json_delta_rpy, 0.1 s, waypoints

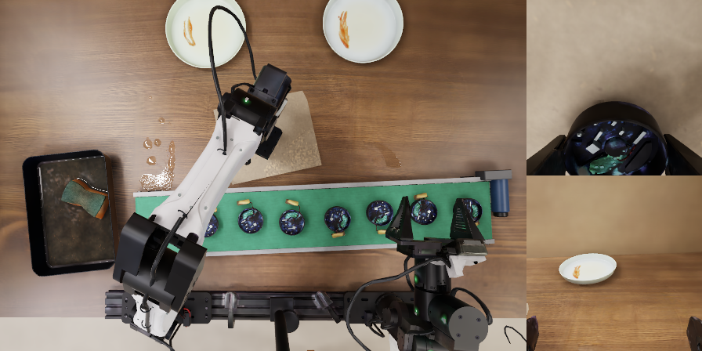R 246 -265 185, 100 -4 -5, -4 -100 -1, 94. L 381 54 27, -1 0 -100, -47 -88 0, 56. Camera 288 32 749, 1 0 -100, 0 -100 0

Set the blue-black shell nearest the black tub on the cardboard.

{"right": {"position": {"x": 0.0, "y": 0.0, "z": 0.1}}, "left": {"position": {"x": 0.3, "y": -0.2, "z": -5.1}, "rotation": {"roll": 0.4, "pitch": 0.3, "yaw": 1.4}, "grip": 0.48}}
